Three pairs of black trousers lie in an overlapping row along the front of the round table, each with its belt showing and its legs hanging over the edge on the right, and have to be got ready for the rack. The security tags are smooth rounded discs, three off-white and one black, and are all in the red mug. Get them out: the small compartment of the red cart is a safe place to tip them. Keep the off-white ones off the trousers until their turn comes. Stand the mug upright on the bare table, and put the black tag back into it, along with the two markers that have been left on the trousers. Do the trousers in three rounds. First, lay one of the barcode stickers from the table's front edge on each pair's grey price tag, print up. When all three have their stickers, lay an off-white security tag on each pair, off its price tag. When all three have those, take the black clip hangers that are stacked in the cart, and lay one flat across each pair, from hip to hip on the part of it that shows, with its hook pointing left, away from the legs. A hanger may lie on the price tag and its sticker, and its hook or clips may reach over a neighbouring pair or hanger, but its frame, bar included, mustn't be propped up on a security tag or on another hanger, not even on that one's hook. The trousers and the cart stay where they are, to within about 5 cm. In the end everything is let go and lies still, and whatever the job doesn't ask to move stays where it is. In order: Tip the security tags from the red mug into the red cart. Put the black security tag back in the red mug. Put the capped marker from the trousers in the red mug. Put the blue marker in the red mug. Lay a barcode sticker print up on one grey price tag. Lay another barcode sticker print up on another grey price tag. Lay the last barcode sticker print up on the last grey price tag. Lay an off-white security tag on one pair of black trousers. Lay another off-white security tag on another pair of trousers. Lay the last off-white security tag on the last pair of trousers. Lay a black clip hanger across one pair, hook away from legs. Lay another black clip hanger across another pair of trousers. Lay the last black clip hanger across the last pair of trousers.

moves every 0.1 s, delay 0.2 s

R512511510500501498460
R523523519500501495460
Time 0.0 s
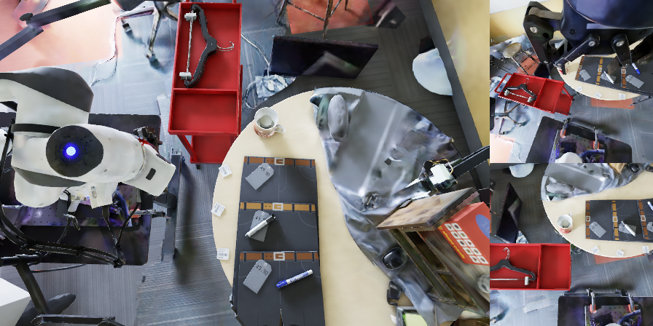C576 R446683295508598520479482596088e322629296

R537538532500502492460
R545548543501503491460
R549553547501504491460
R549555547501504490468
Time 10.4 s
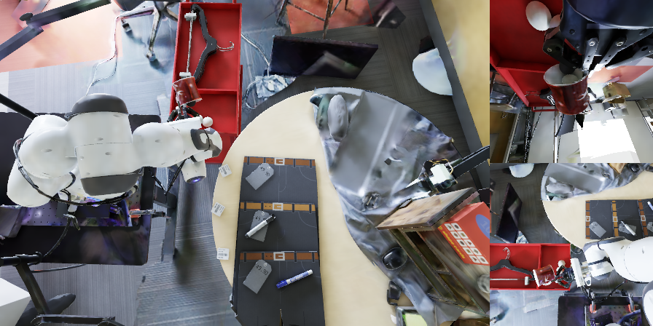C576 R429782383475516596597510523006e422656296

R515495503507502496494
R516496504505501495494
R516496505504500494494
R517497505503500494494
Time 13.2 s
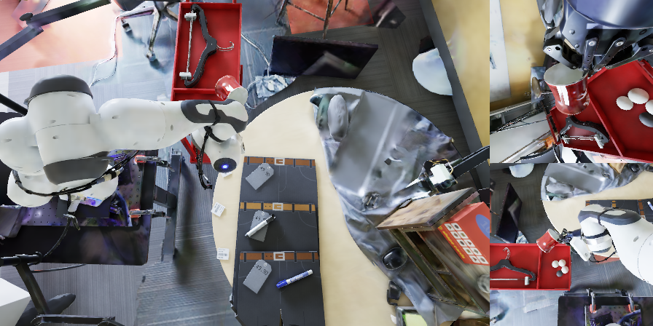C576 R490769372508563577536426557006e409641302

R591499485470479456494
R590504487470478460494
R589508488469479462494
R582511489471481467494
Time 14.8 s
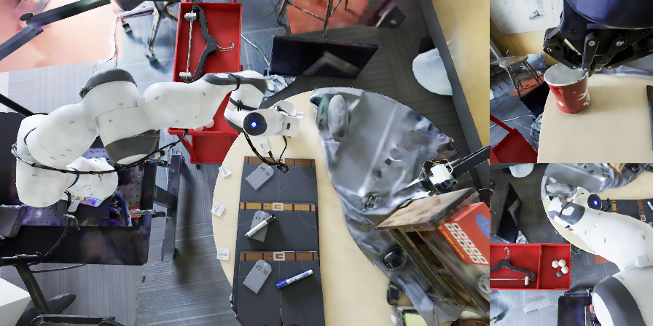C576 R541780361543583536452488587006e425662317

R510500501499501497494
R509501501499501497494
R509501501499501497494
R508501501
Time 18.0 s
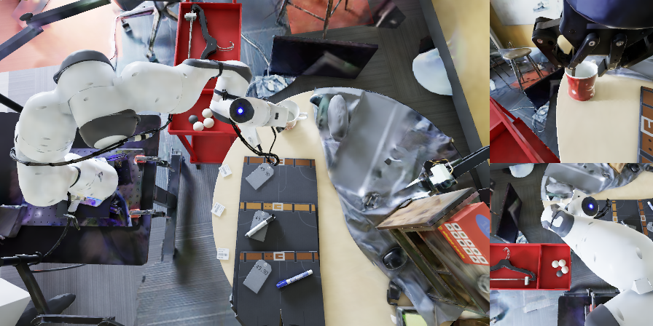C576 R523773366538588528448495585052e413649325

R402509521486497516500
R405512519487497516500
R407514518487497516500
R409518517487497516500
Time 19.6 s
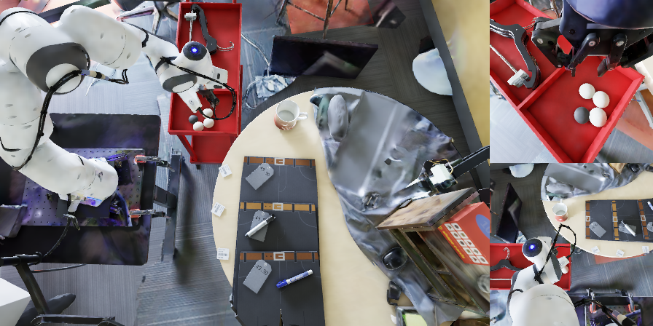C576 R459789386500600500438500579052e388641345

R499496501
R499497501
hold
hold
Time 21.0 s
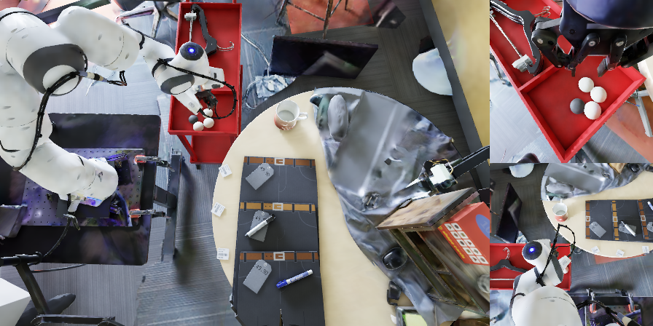C576 R455790383499600498423501564052e388640343

R489503492503473499500
R489503492502473499500
R489502493502473499500
R489502493503473499500
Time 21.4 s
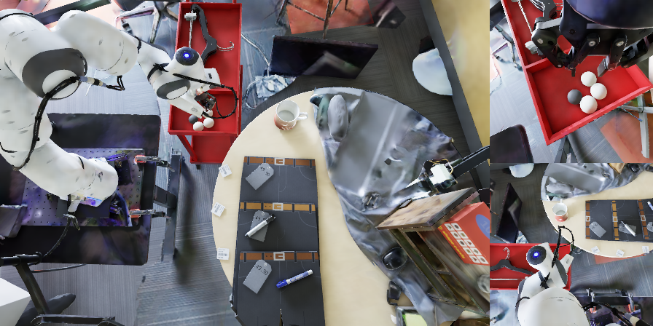C576 R451792380499600498409500542052e388638341

R489502494503473499500
R489502493503473499500
R490502493503473498500
R490502493503473498500
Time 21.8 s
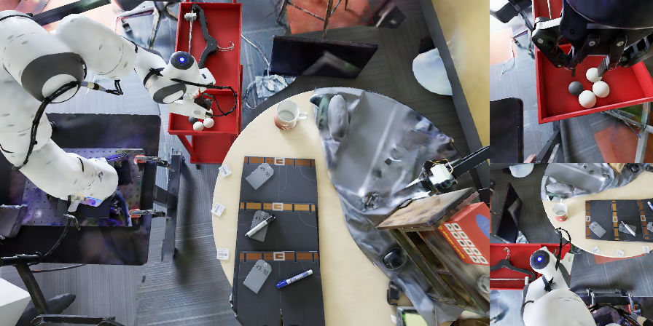C576 R446793377498600498401499517052e389637339

R489502493503473498500
R489505493503473499500
R490507494503474499500
R494513496502481499500
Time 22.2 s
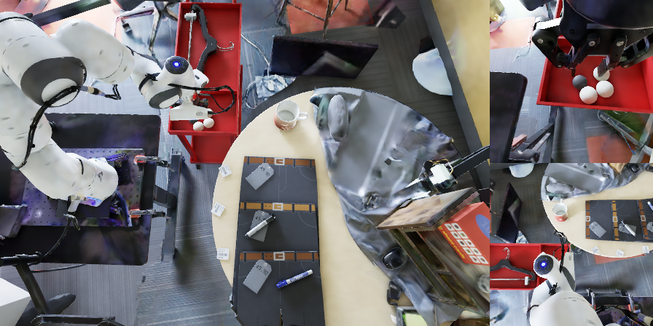C576 R442794375499600498400499491052e389637337

R498517499502488498500
R501520502502492498500
R503522504502495498500
R504522504502496499500
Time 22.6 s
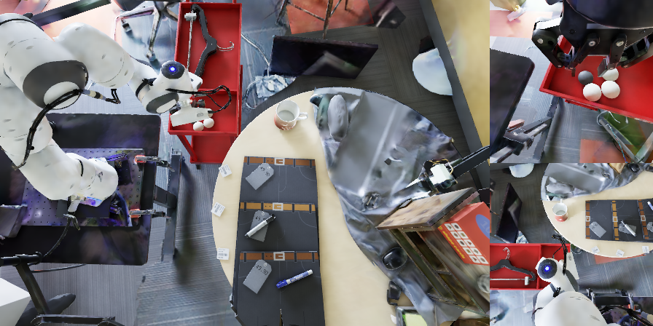C576 R439797373499600498403499477052e391637336

R505519504502497499500
R507517505502497499500
R508516507503498499500
R508516508503498499500
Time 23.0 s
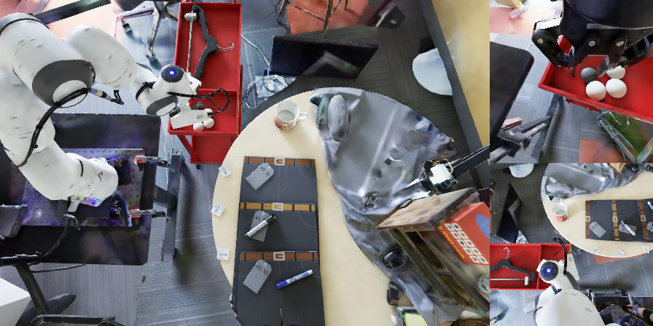C576 R438801372499600498403498475052e393639338

R508516508503498499500
R508514508502498499500
R508512508502498499500
R508509508502498499500
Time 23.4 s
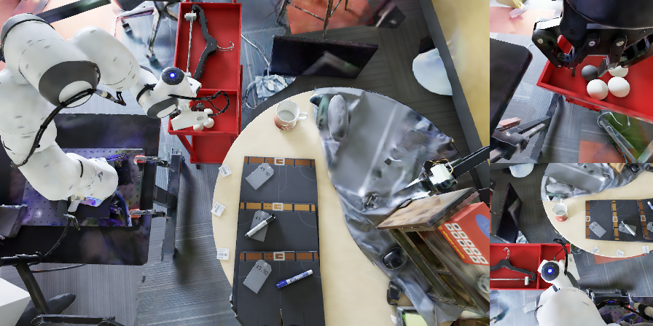C576 R438803372499600498403498475052e394641339

R508508508502498498500
R508507508502498498500
R508507508502498498500
R506507506502499499468
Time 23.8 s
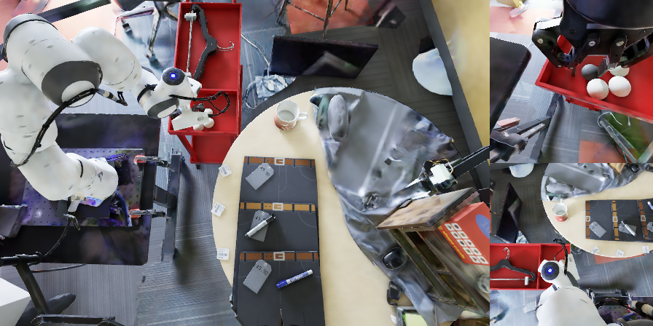C576 R439804372499600499403499475052e395642339

R504506504501499500468
R502504502501500500471
R502501501501500500481
R501501501501501500482
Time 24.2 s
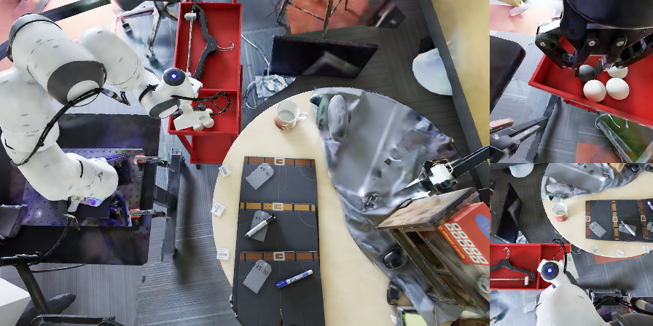C576 R440805373500600500404500473038e397643340

R500501500500501500482
R500501500500501500482
hold
hold
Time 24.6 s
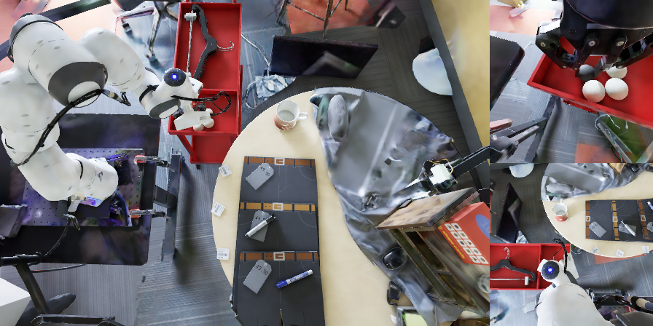C576 R441805374500600500404500473038e397643340

hold
hold
hold
hold
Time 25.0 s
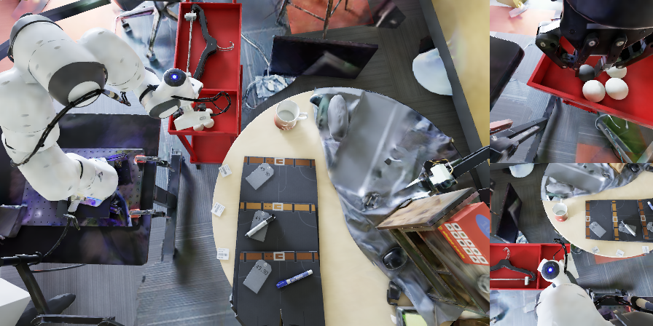C576 R441805374500600500404500474038e396642339

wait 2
R500483500
R500466500
R515451500500502500490
R527439498499505501490
R547436497499509501490
R561440495499512501490
R570447495499515501490
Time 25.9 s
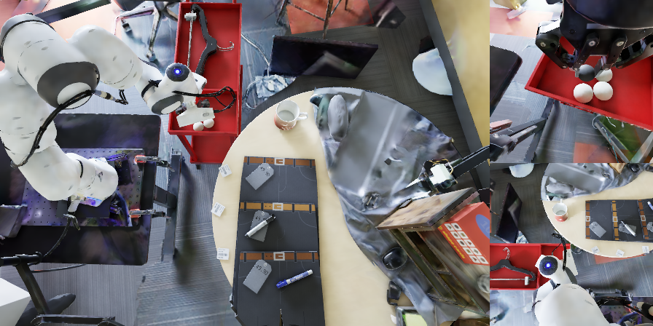C576 R449795375501600501403502477038e394639336

R574453495499516502490
R576458495498517503490
R578462496498518503490
R580466497498518503490
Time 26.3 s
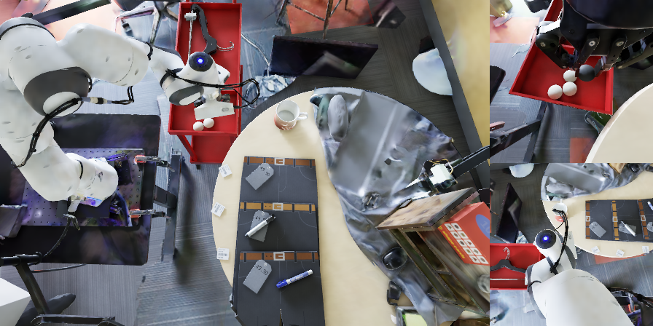C576 R472781374502600501401502489038e395638333

R582469497498518503490
R583470496498519503490
R585471495498519503490
R586472494498519502490
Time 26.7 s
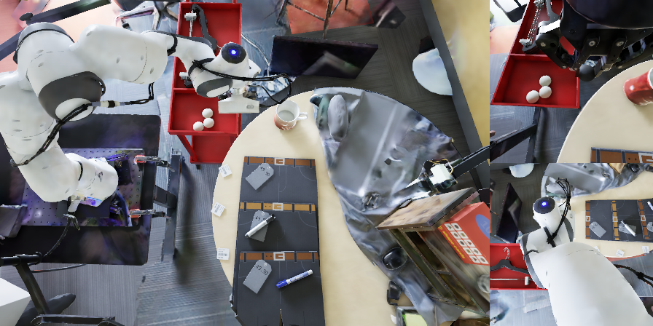C576 R495772374501600501400501505038e402643333

R587472493499520502490
R580475492499519502490
R574478491499518501490
R561491491498515501490
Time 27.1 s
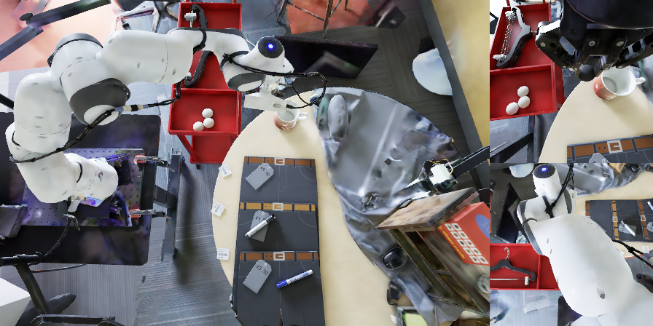C576 R519764373501600501402500522038e413655334

R551503491498513501490
R534518493498510501490
R521527493498507501490
R512529493498505501490
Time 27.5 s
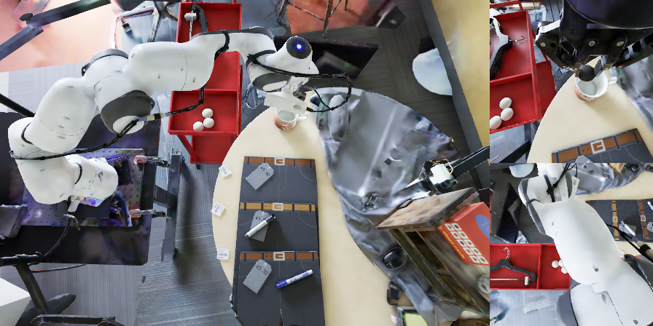C576 R534766372501600502405500531038e422668335

R508526493499505501490
R508522493499505500490
R508520492499505499490
R507515492500505499490
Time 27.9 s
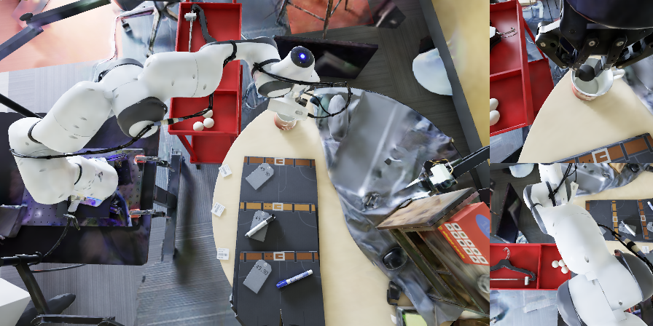C576 R535779372499600500405499532038e426678336

R507510493500505499490
R506504493500505500490
R506500494500504500490
R505496494500504500490
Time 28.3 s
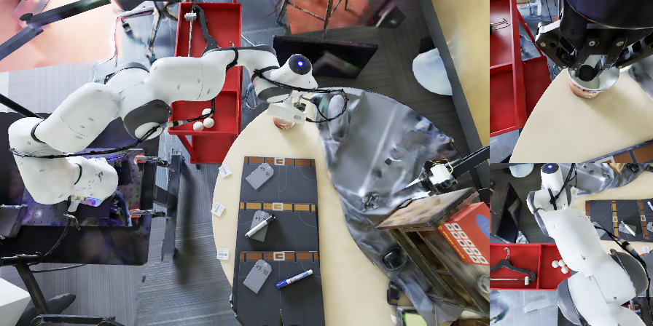C576 R536786371500600500405500532038e427682336

R503495494500504500490
R503495494500504500490
R502495494500504500490
R502495494500504501490
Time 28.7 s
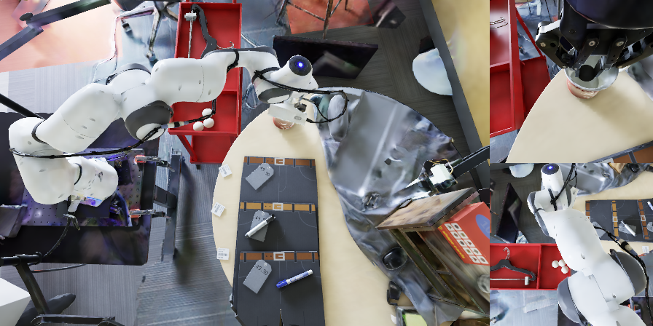C576 R537787371501600500405501532038e428683336

R502494493500504501490
R501494494500504501490
R501494495
R500494496
R500495496
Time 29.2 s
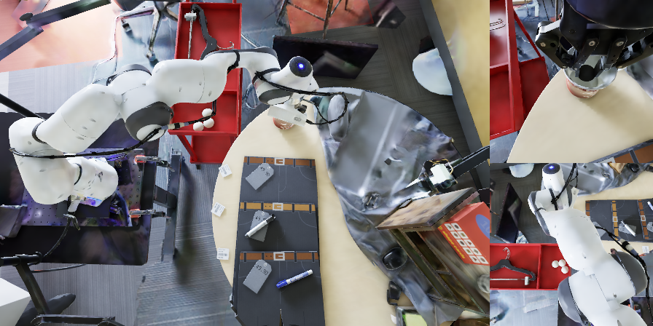C576 R537787371501600501406500535038e428683336

R499495497
R499496499
R499497500
R499498500
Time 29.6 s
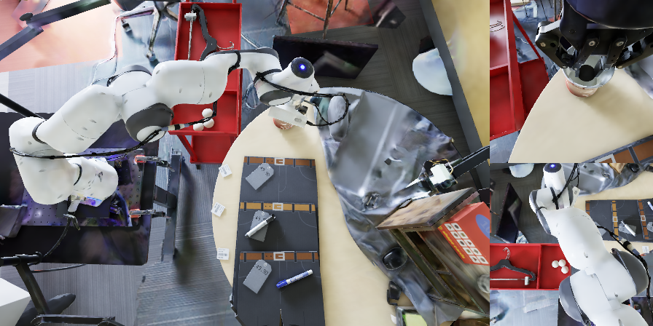C576 R537786370500600501407499537038e428683335

hold
hold
hold
hold
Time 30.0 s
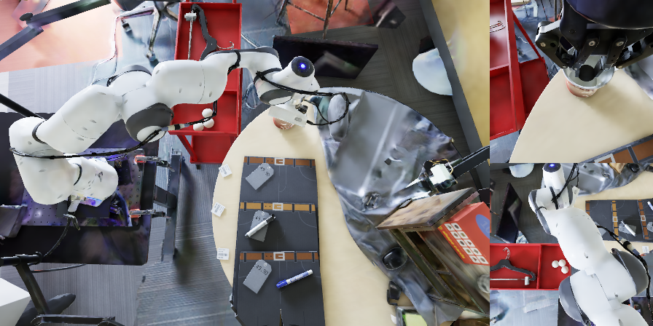C576 R537786370500600501407500536038e428683335

hold
R499499500500500500514
R499499500500500500507
R499499500500500500507
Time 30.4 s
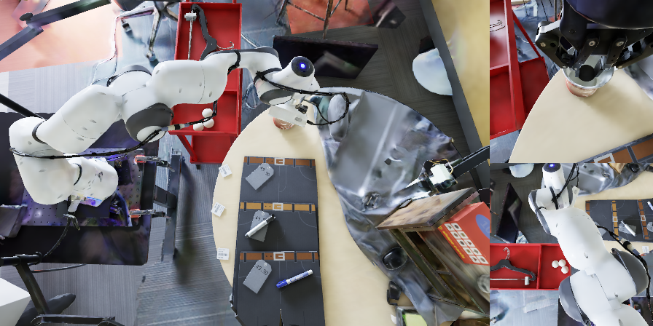C576 R537786370500600500407500536038e428683335

hold
R499483499
R499466499
R498451495499500500489
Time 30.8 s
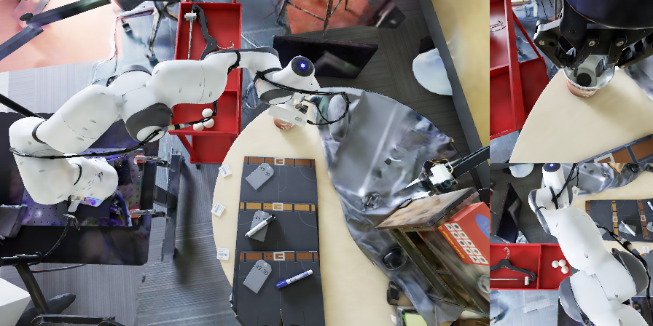C576 R537785370500600500407500536045e428682335

R497442491499501501489
R492456465496506505492
R487473440493510508500
R485491420491513510500
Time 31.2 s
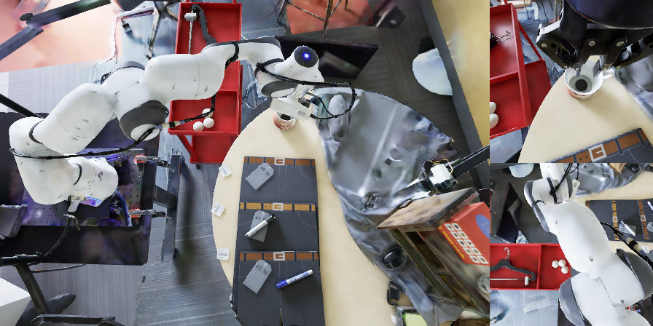C576 R537769369499600499407499537033e427676333

R484500412491514511500
R483504412490514511500
R483504415490514510500
R483505417489514509500
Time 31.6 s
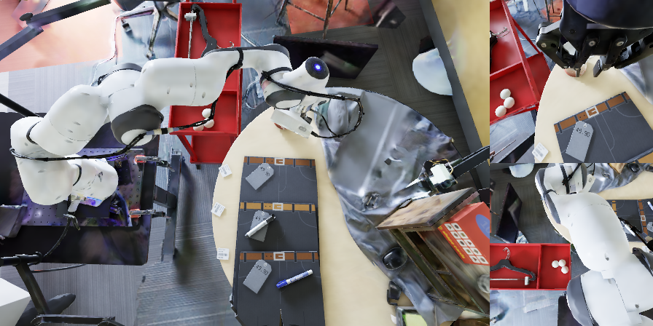C576 R534766347489599492413494548034e427672328

R484506419489514509500
R484509419488514509500
R486512419488514509500
R489518419487513508500
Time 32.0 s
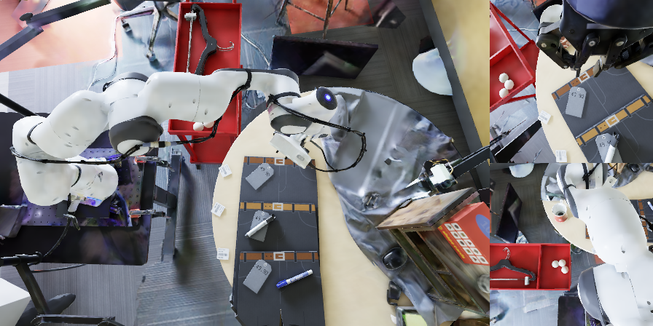C576 R528767320476596484422491562034e429672322

R492522420486513507500
R494525420485512507500
R496526421485511507500
R498526428486510506500
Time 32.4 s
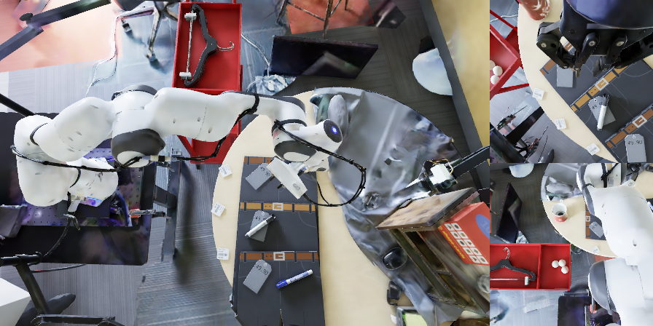C576 R521770291462589476435492575034e432677314

R501526435487508505500
R505520459491505502500
R508514480494501500500
R510508496496499499500
